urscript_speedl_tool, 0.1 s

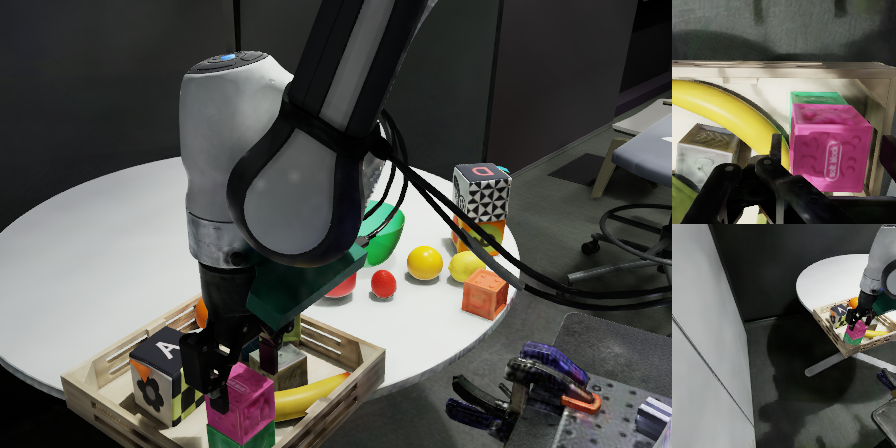R -95 457 538, 0 100 0, -59 0 -81, 73. Camera 570, 0 44 90, 100 0 0

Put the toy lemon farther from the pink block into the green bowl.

speedl(in_tool([0.000, 0.000, 0.000, 0.00, 0.00, 0.00]), a=5)
rq_move(43)
